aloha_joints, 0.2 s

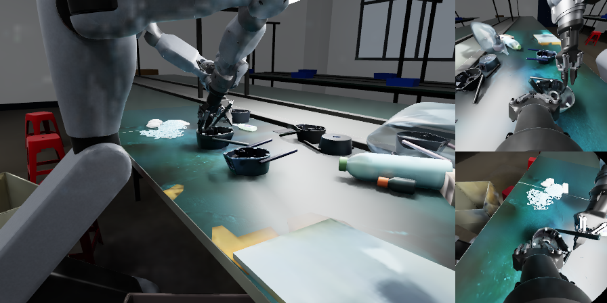R joints -144 -74 94 93 61 -24 -35, 392 156 85, -10 53 -84, 95 32 9, 32. L joints 145 42 -79 -66 -66 -18 59, 530 181 83, -3 -74 -67, -100 5 -1, 0. Camera -115 -945 343, 47 84 -28, 87 -49 0
[2.535, 0.735, -1.376, -1.157, -1.150, -0.316, 1.038, 0.00, -2.520, -1.288, 1.645, 1.623, 1.062, -0.413, -0.608, 0.36]

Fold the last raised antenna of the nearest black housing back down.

[2.525, 0.790, -1.382, -1.269, -1.146, -0.240, 0.920, 0.00, -2.505, -1.221, 1.633, 1.651, 1.062, -0.407, -0.624, 0.36]
